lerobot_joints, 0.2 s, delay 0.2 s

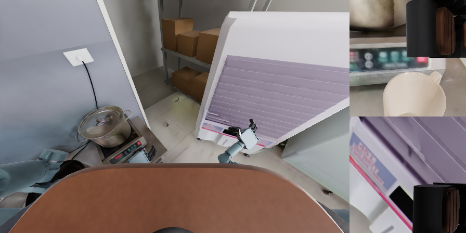R joints 111 -89 30 36 -67 -102 -15, 461 -458 309, 68 20 -71, -22 97 7, 144, tips -79 -43 124, -125 -203 92, -101 -217 86, -14 -81 62, 5 -92 53. L joints -114 -63 17 96 70 -60 120, 280 247 198, 31 63 -72, 92 -40 5, 141, tips -80 48 120, -115 205 92, -90 218 87, -12 82 61, 8 92 53. Torso joints 27. Base. Camera 63 -2 929, 64 1 -77, 0 -100 -1
{"right_j1.pos": 110.9, "right_j2.pos": -89.3, "right_j3.pos": 29.8, "right_j4.pos": 35.9, "right_j5.pos": -66.7, "right_j6.pos": -102.3, "right_j7.pos": -15.3, "right_grip.pos": 100, "right_thumb_x.pos": -78.7, "right_thumb_y.pos": -42.6, "right_thumb_z.pos": 123.7, "right_index_x.pos": -125.2, "right_index_y.pos": -203.5, "right_index_z.pos": 91.9, "right_middle_x.pos": -100.5, "right_middle_y.pos": -217.1, "right_middle_z.pos": 86.1, "right_ring_x.pos": -14.1, "right_ring_y.pos": -81.5, "right_ring_z.pos": 61.7, "right_little_x.pos": 5.4, "right_little_y.pos": -91.9, "right_little_z.pos": 52.7, "left_j1.pos": -113.5, "left_j2.pos": -62.9, "left_j3.pos": 17.2, "left_j4.pos": 96.3, "left_j5.pos": 70.4, "left_j6.pos": -59.7, "left_j7.pos": 119.7, "left_grip.pos": 96, "left_thumb_x.pos": -80.2, "left_thumb_y.pos": 48.4, "left_thumb_z.pos": 120.3, "left_index_x.pos": -115.2, "left_index_y.pos": 205.4, "left_index_z.pos": 91.7, "left_middle_x.pos": -90.0, "left_middle_y.pos": 218.1, "left_middle_z.pos": 86.7, "left_ring_x.pos": -12.0, "left_ring_y.pos": 82.1, "left_ring_z.pos": 60.7, "left_little_x.pos": 8.4, "left_little_y.pos": 91.9, "left_little_z.pos": 53.2, "t1.pos": 27.1, "forward.pos": 0.0, "left.pos": 0.0, "turn_left.pos": 0.0}

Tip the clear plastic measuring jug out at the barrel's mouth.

{"right_j1.pos": 110.9, "right_j2.pos": -89.3, "right_j3.pos": 29.8, "right_j4.pos": 35.9, "right_j5.pos": -66.7, "right_j6.pos": -102.3, "right_j7.pos": -15.3, "right_grip.pos": 100, "right_thumb_x.pos": -78.7, "right_thumb_y.pos": -42.6, "right_thumb_z.pos": 123.7, "right_index_x.pos": -125.5, "right_index_y.pos": -203.8, "right_index_z.pos": 91.5, "right_middle_x.pos": -100.6, "right_middle_y.pos": -217.2, "right_middle_z.pos": 85.9, "right_ring_x.pos": -14.1, "right_ring_y.pos": -81.5, "right_ring_z.pos": 61.7, "right_little_x.pos": 5.4, "right_little_y.pos": -92.0, "right_little_z.pos": 52.7, "left_j1.pos": -117.2, "left_j2.pos": -63.8, "left_j3.pos": 23.7, "left_j4.pos": 86.2, "left_j5.pos": 73.2, "left_j6.pos": -50.9, "left_j7.pos": 134.0, "left_grip.pos": 99, "left_thumb_x.pos": -80.2, "left_thumb_y.pos": 48.5, "left_thumb_z.pos": 120.3, "left_index_x.pos": -115.0, "left_index_y.pos": 205.0, "left_index_z.pos": 92.1, "left_middle_x.pos": -89.8, "left_middle_y.pos": 217.7, "left_middle_z.pos": 87.1, "left_ring_x.pos": -12.0, "left_ring_y.pos": 82.3, "left_ring_z.pos": 61.0, "left_little_x.pos": 8.4, "left_little_y.pos": 91.8, "left_little_z.pos": 52.8, "t1.pos": 27.1, "forward.pos": -0.2, "left.pos": 0.1, "turn_left.pos": 0.0}
